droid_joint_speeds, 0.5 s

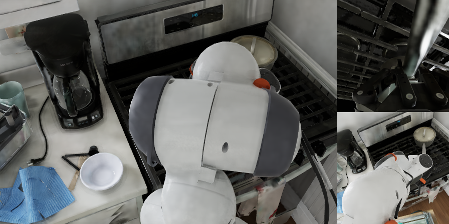R joints -39 -13 10 -158 45 148 -102, 378 -164 98, 31 22 -92, -58 81 0, 23. Camera -243 115 969, 64 -14 -76, -22 -98 -1

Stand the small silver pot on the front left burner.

[0.01, 0.03, 0.00, 0.00, 0.04, 0.03, -0.03, 1.00]
